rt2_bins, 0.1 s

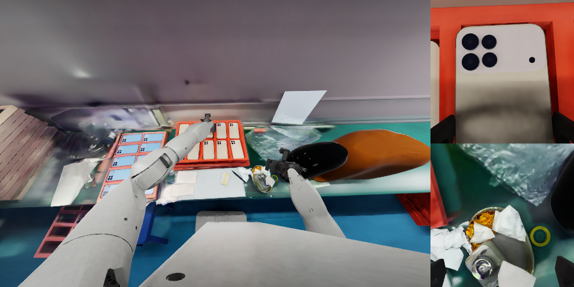R 411 -297 240, 46 -12 -88, -26 -96 0, 89. L 757 119 142, 48 1 -87, 0 -100 -2, 79. Base. Head 0 60. Camera 161 58 929, 51 0 -86, 0 -100 0

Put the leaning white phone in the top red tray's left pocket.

0 128 128 128 128 128 128 2 128 128 126 128 128 128 77 128 128 128 128 128
